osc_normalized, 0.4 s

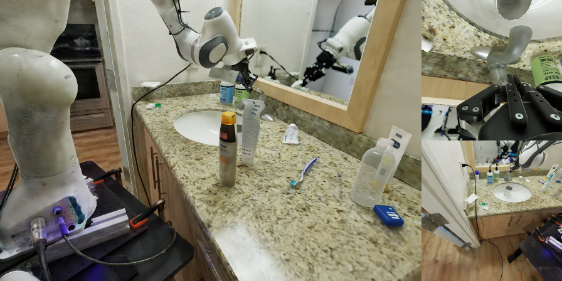R 739 -26 134, 62 -5 -79, 9 100 1, 6. Camera -92 -574 374, 66 61 -44, 68 -73 2

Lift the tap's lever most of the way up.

[0.003, -0.005, 0.006, -0.002, -0.009, 0.009, 0.83]
